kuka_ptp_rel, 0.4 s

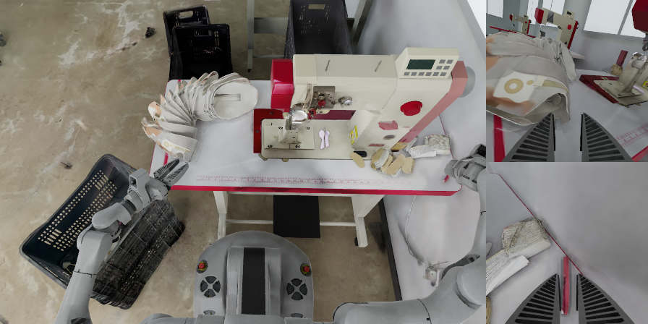R joints 29 -83 -88 -64 113 -59 -36, 576 -740 54, 46 -39 -80, -60 -80 4, 25. L joints 100 60 -32 -116 -74 30 -22, 569 283 63, 79 -56 -26, -51 -83 24, 39. Camera 1 11 1124, 48 3 -88, 3 -100 -2

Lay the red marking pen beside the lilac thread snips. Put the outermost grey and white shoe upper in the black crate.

R: PTP_REL {A1 -0.40, A2 0.43, A3 -0.16, A4 0.59, A5 -0.57, A6 0.31, A7 0.82}
R: GRIP(26.1)
L: PTP_REL {A1 -1.50, A2 0.57, A3 1.82, A4 0.51, A5 -0.17, A6 -0.38, A7 0.60}
L: GRIP(39.7)
